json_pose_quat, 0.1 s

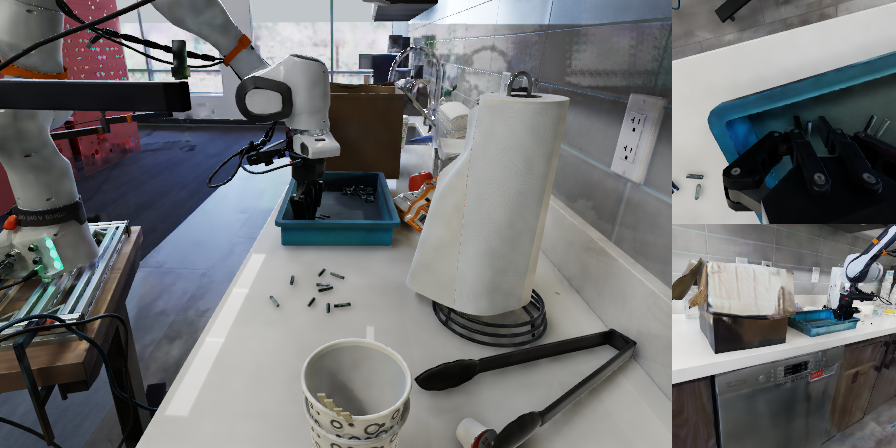R 533 -139 17, -3 0 -100, 54 84 -1, 26. Camera 383 -968 380, 23 89 -39, 97 -25 0
{"arm": {"position": [0.533, -0.139, 0.017], "rotation": [0.012, -0.280, -0.960, 0.003], "gripper": 0.026}}

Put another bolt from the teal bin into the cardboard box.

{"arm": {"position": [0.543, -0.143, 0.015], "rotation": [0.000, -0.277, -0.961, -0.001]}}
